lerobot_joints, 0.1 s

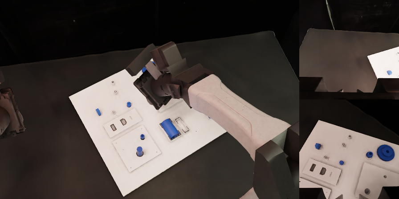R joints 18 93 71 -31 -11 -17, 372 -110 113, 51 35 -79, 61 -79 4, 31. L joints -1 72 72 -41 -1 0, 339 246 220, 75 1 -66, 0 -100 -1, 27. Camera -4 -3 809, 47 -12 -87, -25 -97 0
{"right_j1.pos": 17.9, "right_j2.pos": 93.2, "right_j3.pos": 71.2, "right_j4.pos": -31.0, "right_j5.pos": -10.5, "right_j6.pos": -17.0, "right_grip.pos": 42, "left_j1.pos": -1.1, "left_j2.pos": 72.3, "left_j3.pos": 71.5, "left_j4.pos": -40.5, "left_j5.pos": -0.9, "left_j6.pos": -0.1, "left_grip.pos": 36}

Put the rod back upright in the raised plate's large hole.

{"right_j1.pos": 26.6, "right_j2.pos": 85.6, "right_j3.pos": 57.8, "right_j4.pos": -24.0, "right_j5.pos": -10.7, "right_j6.pos": -15.4, "right_grip.pos": 41, "left_j1.pos": -1.1, "left_j2.pos": 72.3, "left_j3.pos": 71.5, "left_j4.pos": -40.5, "left_j5.pos": -0.9, "left_j6.pos": -0.1, "left_grip.pos": 35}
